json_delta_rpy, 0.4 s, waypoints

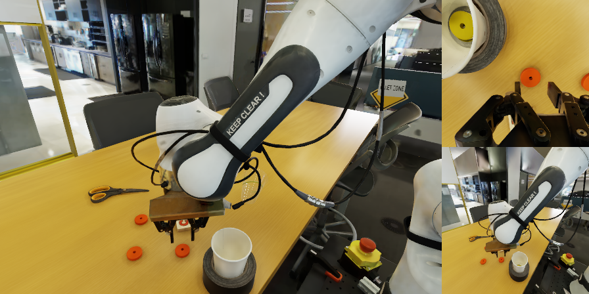R 453 193 56, 0 0 -100, 60 80 0, 46. Camera 112 459 516, 59 -68 -44, -74 -67 5

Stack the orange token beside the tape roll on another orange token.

{"arm": {"position": {"x": 1.2, "y": 0.2, "z": -38.3}, "rotation": {"roll": 0.1, "pitch": 0.0, "yaw": -0.1}, "grip": 0.66}}
